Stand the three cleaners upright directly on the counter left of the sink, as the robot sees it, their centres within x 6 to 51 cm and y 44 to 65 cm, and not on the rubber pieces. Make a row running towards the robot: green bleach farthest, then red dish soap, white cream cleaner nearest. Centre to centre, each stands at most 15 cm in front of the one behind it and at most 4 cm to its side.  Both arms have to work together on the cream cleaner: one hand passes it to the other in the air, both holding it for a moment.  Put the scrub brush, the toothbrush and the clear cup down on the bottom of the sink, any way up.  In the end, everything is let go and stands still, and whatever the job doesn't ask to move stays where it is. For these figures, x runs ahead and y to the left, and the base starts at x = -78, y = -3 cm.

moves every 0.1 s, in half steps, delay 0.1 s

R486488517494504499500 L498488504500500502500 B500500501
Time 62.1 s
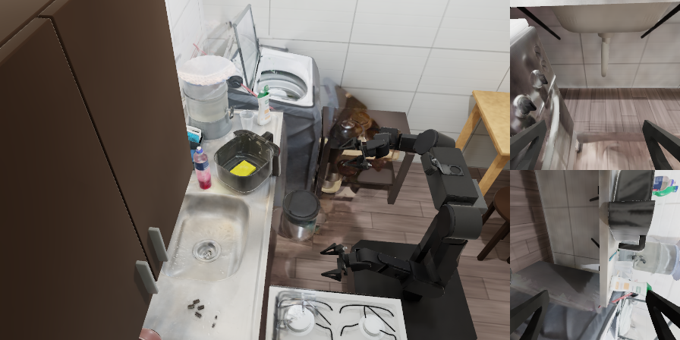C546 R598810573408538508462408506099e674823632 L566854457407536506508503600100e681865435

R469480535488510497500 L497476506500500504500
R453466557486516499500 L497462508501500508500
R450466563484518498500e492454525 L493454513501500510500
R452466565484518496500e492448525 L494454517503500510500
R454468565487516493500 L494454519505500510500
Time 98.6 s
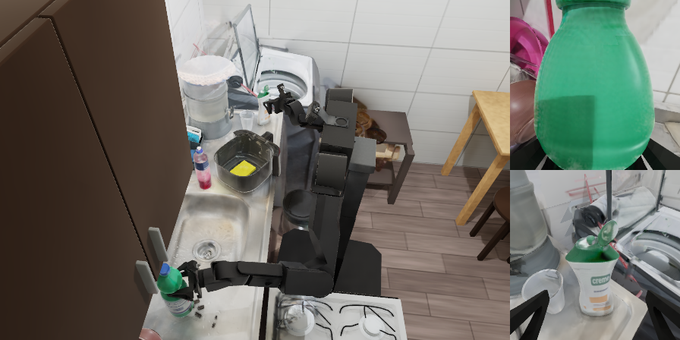C546 R516785649443530577581500559099e606799630 L428779392402510481480497598061e551787402

L479526462495492495490
L479526462495490495490
L477528462495490495490
L487518472495494497490
L496524481497496495490
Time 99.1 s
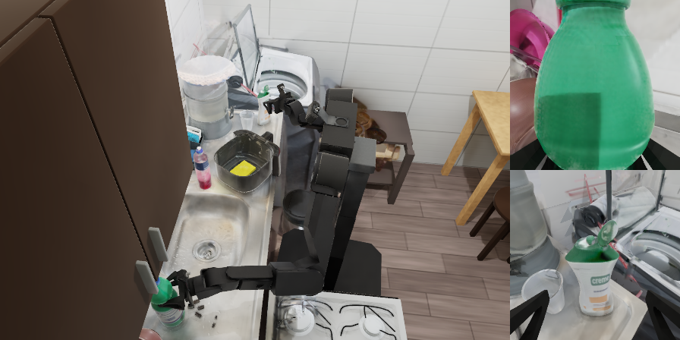C546 R516785649443530577581500559099e606799630 L421783386404510474474497596061e544787403

L499528488495498495490
L500528492495498495490
L502528491497498495490
L501530494
L501532496
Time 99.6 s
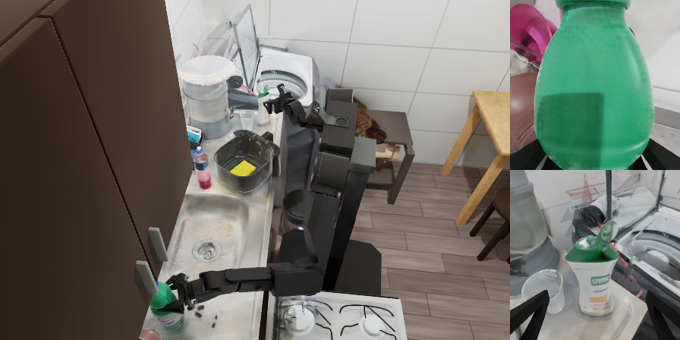C546 R516785649443530577581500559099e606799630 L421786384404510473473498596061e544787403

L501534496
L501528498
L503522495497498497540
L503514495497500497540
L501514498497500497535
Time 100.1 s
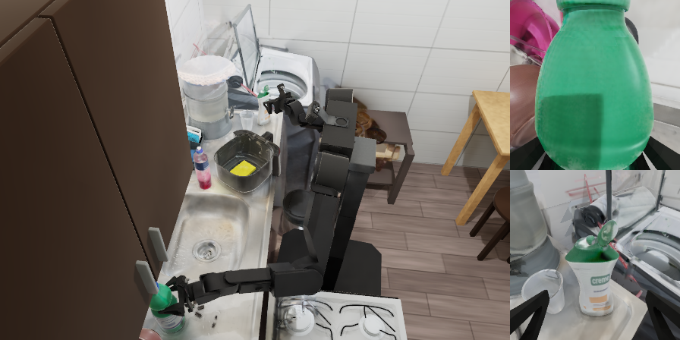C546 R516785649443530577581500559099e606799630 L420788384404509473473498596076e544788404

L505528495498498490514
L509546494497498486500
L509538494498500490500
L507532494498500492500
L503522495501498494500
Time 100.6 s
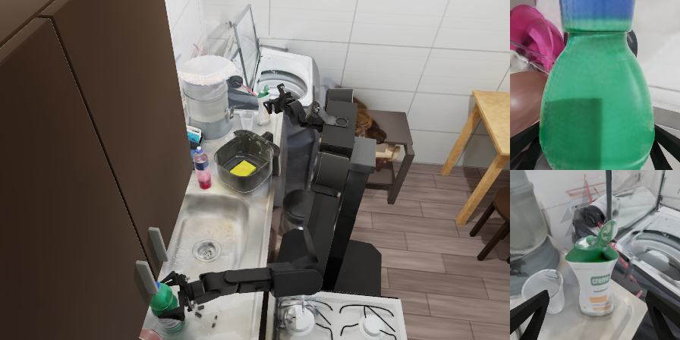C546 R516785649443530577581500559099e606799630 L421788384404509473473499596099e544788404

L501508498
hold
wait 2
L524496507
L548490514
L564476528
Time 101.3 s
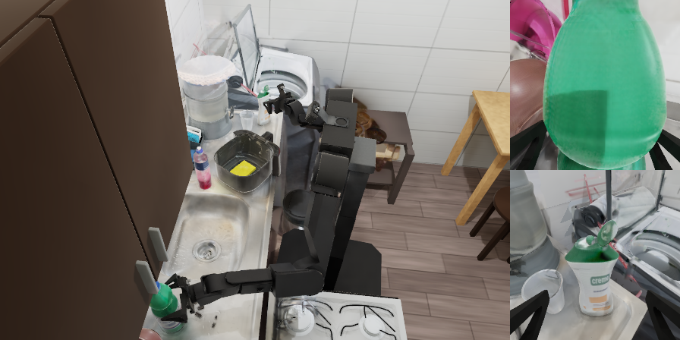C546 R516785649444530577581500559099e606799630 L424791383405513471471500596099e546788403

L562464537499504506500
L557468552501510506500
L555482561503514503500
L543482570502518501500
L532484577502520501500
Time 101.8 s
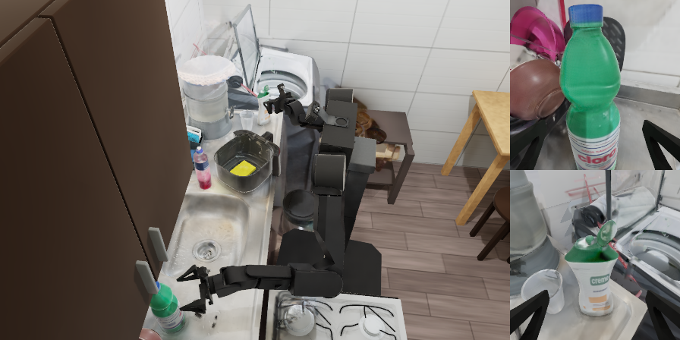C546 R516785649444530577581500559099e606799630 L438787391404513477477503597099e560788402

L525484580502522501500
L523490581504522499500
L522490579502522500500
L521490581502522501500e517510510
L521494581504522499500e515512511
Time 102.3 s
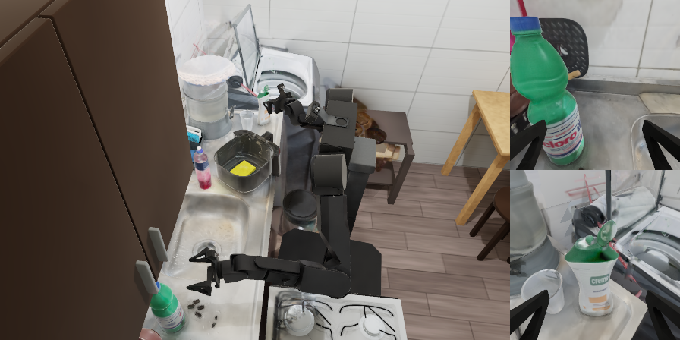C546 R516785649444530577581500559099e606799630 L443785409401515495495503600099e566788401

L520494579504522499500
L520490579502522500500
L521494583501524498500
L520492586502524500500
L519492582502524500500
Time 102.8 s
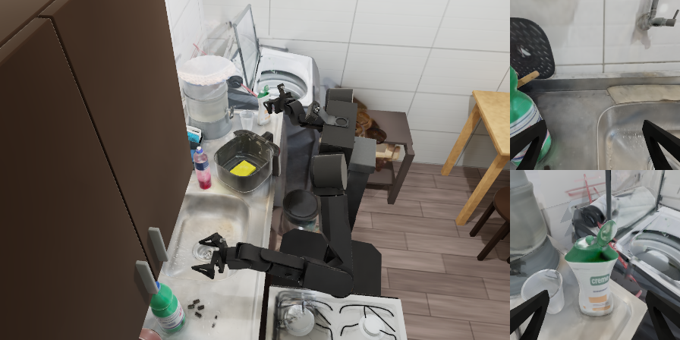C546 R516785649444530577581500559099e606799630 L447784426402517513514503599099e568788402

L517490584504524499500
L515492583502522500500
L514490585502524501500
L511486584502524501500
L507484583502524501500
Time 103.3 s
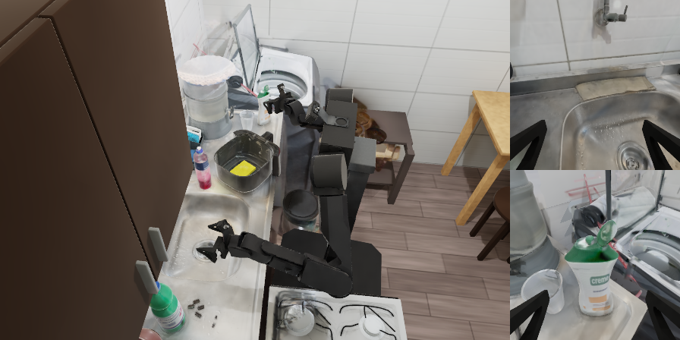C546 R516785649444530577581500559099e606799630 L451786445407520531532501595099e567788402

L505482585503524503500e470512511
L505482583503524503500e468514512
L504482581503522503500
L502486582503522503500
L503486583505524503500
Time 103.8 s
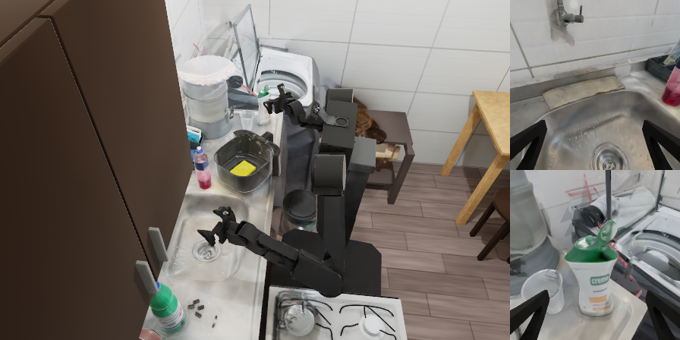C546 R516785649444530577581500559099e606799630 L452786463415521549550501587099e559790403

L501486582505522503500
L498490579505520503500
L496492581505522503500
L493498578506520501500
L489500575506518501500
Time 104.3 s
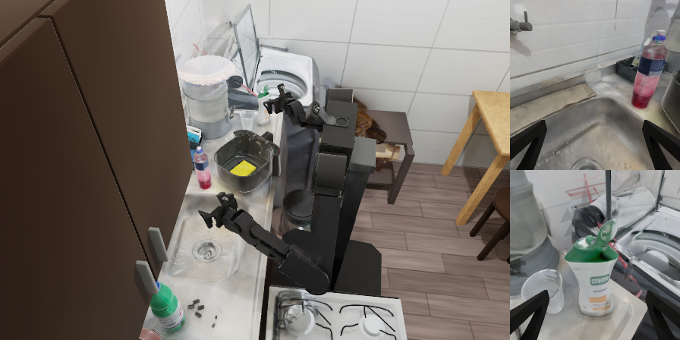C546 R516785649444530577581500559099e606799630 L452785482426519565566501575099e549793407

L489500576506520501500
L487500577505520503500
L485498575505518503500
L487500577506518501500
L487498577506518501500
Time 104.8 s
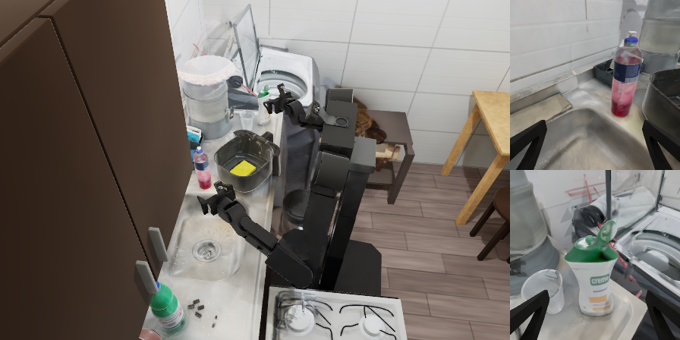C546 R516785649444530577581500559099e606799630 L450786500439517577578501562099e537796414

L485498575506518501500
L485496575507520503500
L489496550504512501500
L489496542504508499500
L492496547504510501500
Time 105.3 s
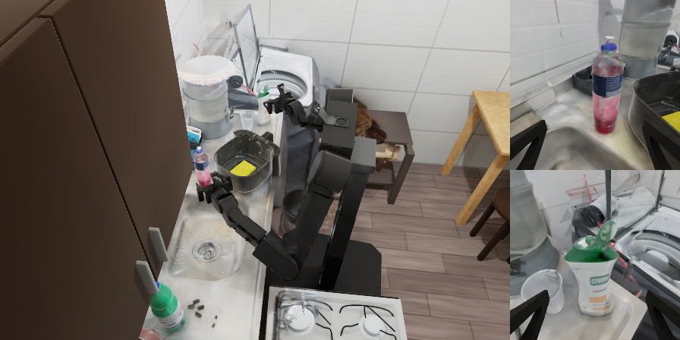C546 R516785649444530577581500559099e606799630 L448788515450515585586500550099e526798422

L492492553505512503500
L495490538504508501500
L492492528504506501500
L495492530504506501500
L495490530504506501500
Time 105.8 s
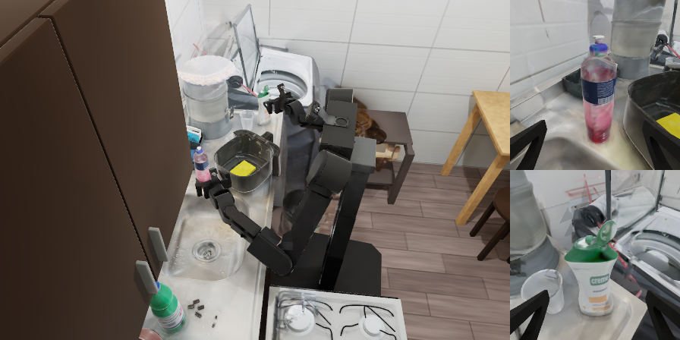C546 R516785649444530577581500559099e606799630 L447789522456514589590500544099e521799426

L498488527504506501500
L496490526
L496488528504506501500
L499488529504506501500
L495488522
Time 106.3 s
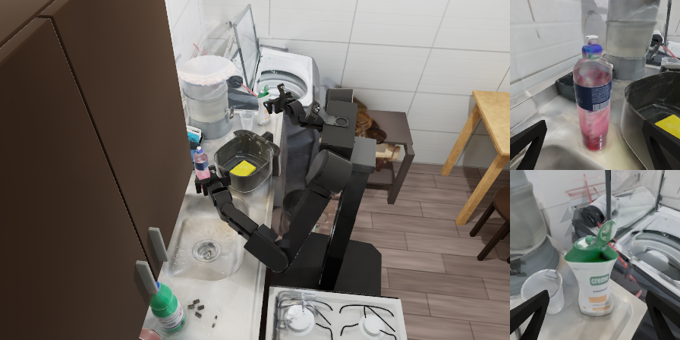C546 R516785649444530577581500559099e606799630 L447789527460514591591500541099e518799429

L500488516
L501488512
L500488510
L500486510
L500488510
L500488508
L499492506
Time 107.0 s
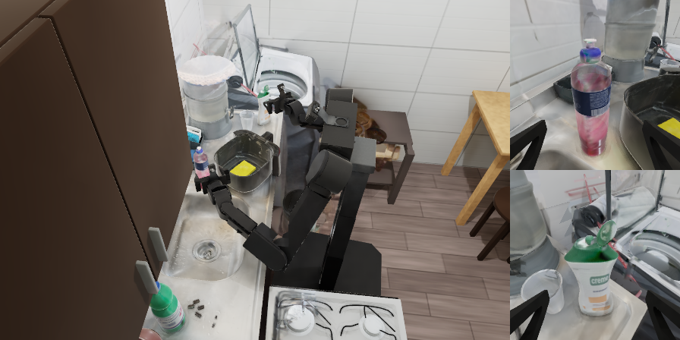C546 R516785649444530577581500559099e606799630 L446788528461513591592499540099e517800431

L500494502
L500496502
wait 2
L486500520
L472502537
L467504551
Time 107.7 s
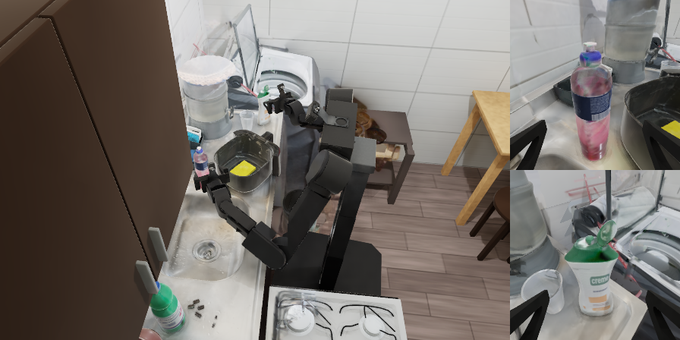C546 R516785649444530577581500559099e606799630 L445788531460512591592500540099e516800433

L470510548
L474514547
L476514547
L477510544
L479510544
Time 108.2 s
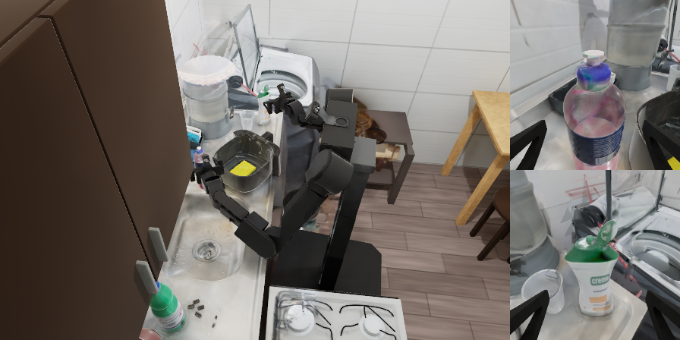C546 R516785649444530577581500559099e606799630 L438789543461511591592500540099e508800444

L485508524500500498460
L494506508500502498460
L497504495498500500460
L497504495498498500460
L499504494498500499460
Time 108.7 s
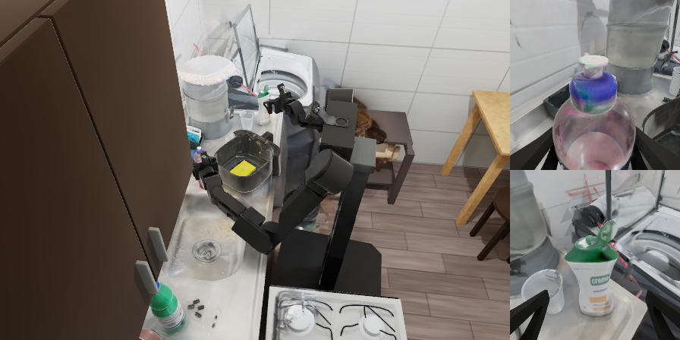C546 R516785649444530577581500559099e606799630 L436790548461511591592500539061e506800449

L499504494498500500460
L497502495500500500460
L500482498
L500460498
L500440498
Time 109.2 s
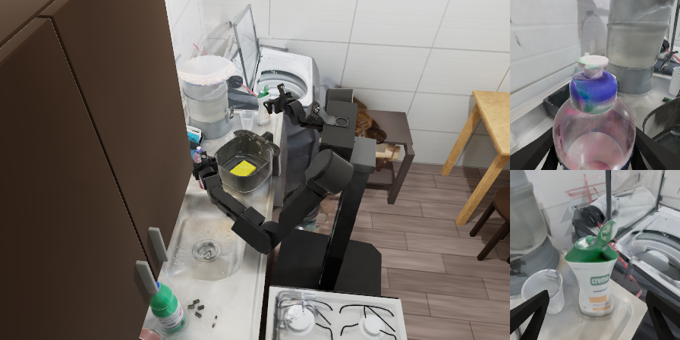C546 R516785649444530577581500559099e606799630 L436790548461513591592498539061e505800449

L502424501503500505490
L500434500504500507490
L501454498506502507490
L501476498
L501480498
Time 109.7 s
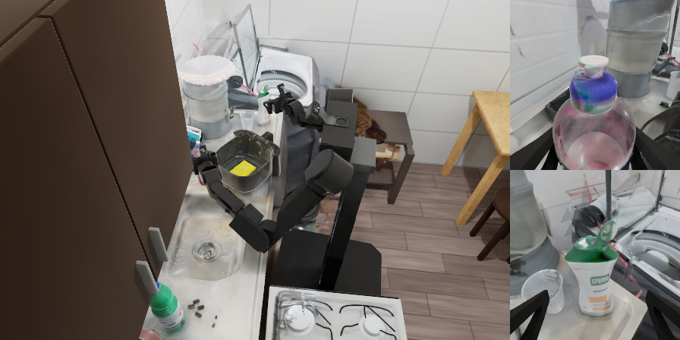C546 R516785649444530577581500559099e606799630 L436783549462514591592499539061e503798449

L501480496
L501480496
L501482498
L500488500
L500492500
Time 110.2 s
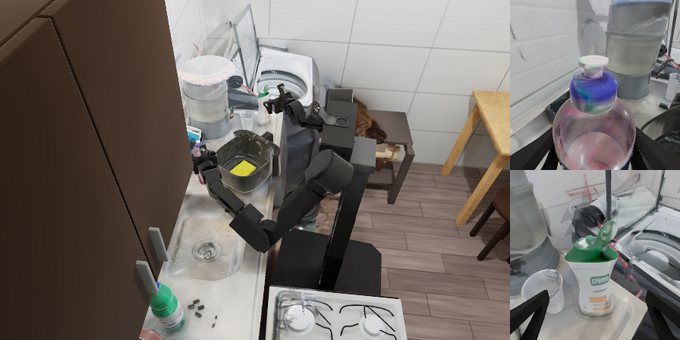C546 R516785649444530577581500559099e606799630 L436781549462513591592499539061e503798449

L500492498
L500492498
L500494500
hold
hold
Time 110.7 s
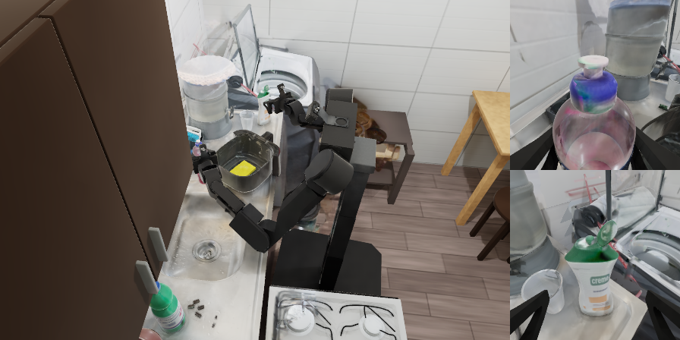C546 R516785649444530577581500559099e606799630 L436780549462513592592499539061e503798448

hold
L502498475
L507496449
L507504424
L510514418496496499490
L512514421498494499490
L513508423498494499490
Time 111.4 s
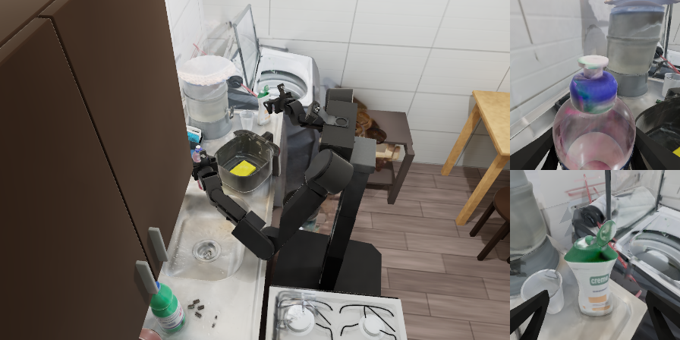C546 R516785649444530577581500559099e607799630 L438778536462511592592500539061e507797439

L513506423498492499490
L511506424496490499490
L513508423498488499490
L513508423498486499490
L515506423498484499490
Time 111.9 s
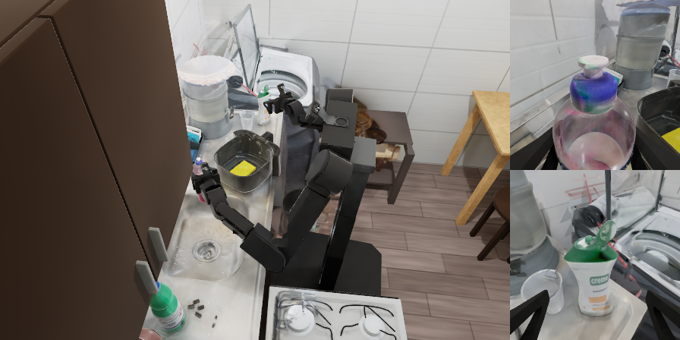C546 R516785649444530577581500559099e607799630 L440778518454511588589499546061e517796427

L515504425498484500490
L516502427498482500490
L515506425498478499490
L518506426498478499490
L518506426498478499490
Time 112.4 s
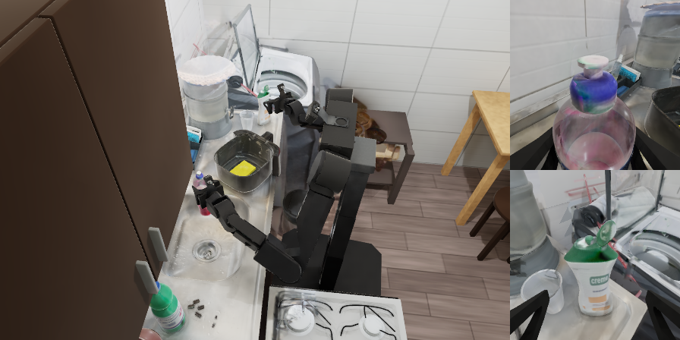C546 R516785649444530577581500559099e607799630 L442778499440511579579499561061e530796416

L516504427498478500490
L516504427496478501490
L516504427496478499490
L515504425496478499490
L515502425496478501490e558498486
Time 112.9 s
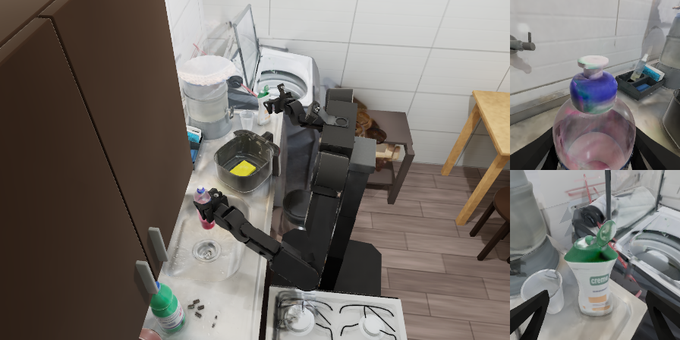C546 R516785649444530577581500559099e607799630 L445778481425511565565498576061e544795410

L516504427496478499490e557500491
L514504427500476498490
L517506430500478498490
L516508428500478498490
L516508428500476498490
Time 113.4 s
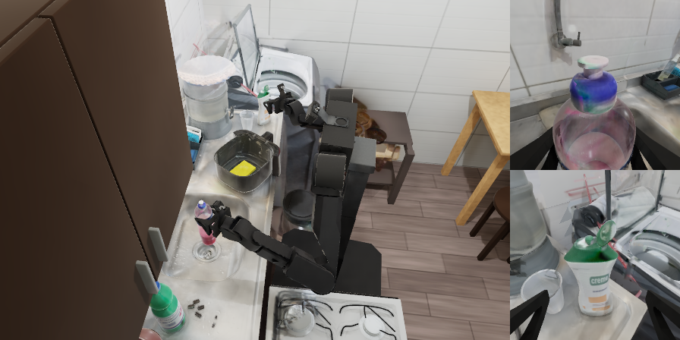C546 R516785649444530577581500559099e607799630 L447777462413512549549500587061e556794407

L514506429500476498490
L517506430500478498490
L516508428500476498490
L516510427500476498490
L515510431500476498490
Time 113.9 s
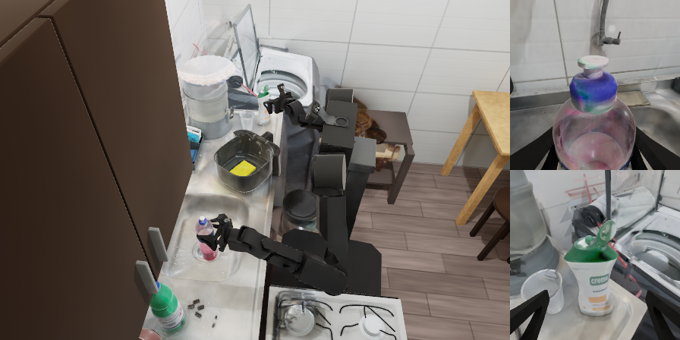C546 R516785649444530577581500559099e607799630 L450776444405512530530500595061e566793406

L516508427500476498490
L516508428501478498490
L515512425501476496490
L515514423501474496490
L514516421499474496490
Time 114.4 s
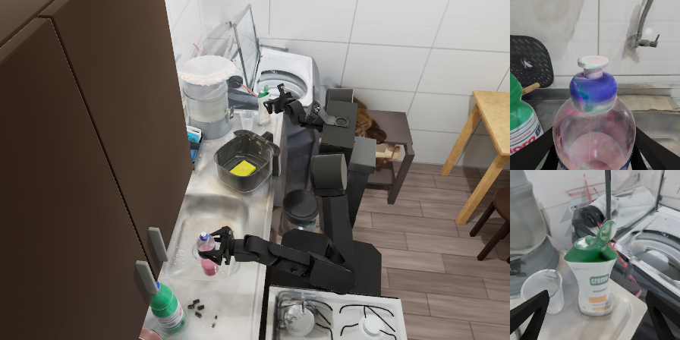C546 R516785649444530577581500559099e607799630 L453775426401510510510500599061e573794407

L514520421501474494490
L514520419501474494490
L516520418501474496490
L515520416501474496490
L511522415501474494490
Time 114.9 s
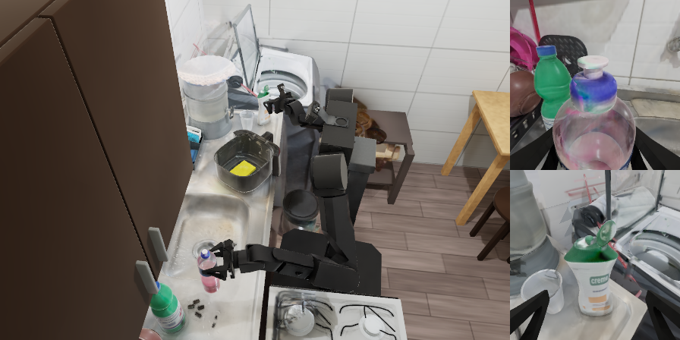C546 R516785649444530577581500559099e607799630 L455774409401510490490500599061e576795409

L505522417501476494490
L492524420501476496490e485506506
L481522420501476496490e470508503
L466520426503478497490
L464528432501480496490
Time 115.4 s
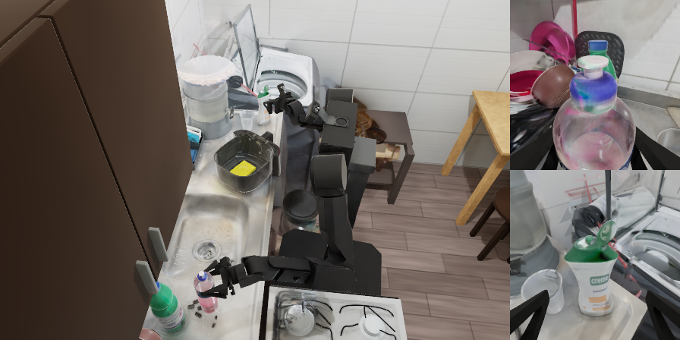C546 R516785649444530577581500559099e606799630 L454777390405511470470499595061e573796410

L472522457499490496490
L474522469499494496490
L476526467497492497490
L473528465499490494490
L484522475499494494490
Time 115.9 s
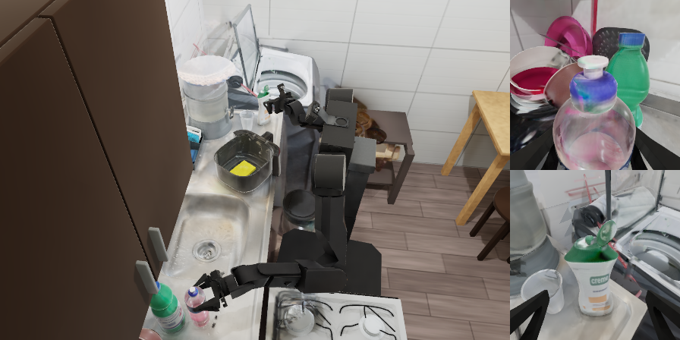C546 R516785649444530577581500559099e606799630 L448782381409511461461498592061e566797410

L491522488
L496524493
L497526495
L499530494
L499530496
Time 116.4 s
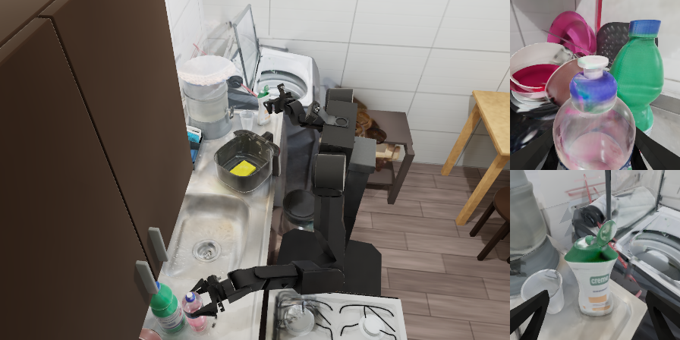C546 R516785649444530577581500559099e606799630 L446785379409510459459499591061e564797410

L499532496
L501530496
L501528496
L501526498501498494540
L502524500501498494540
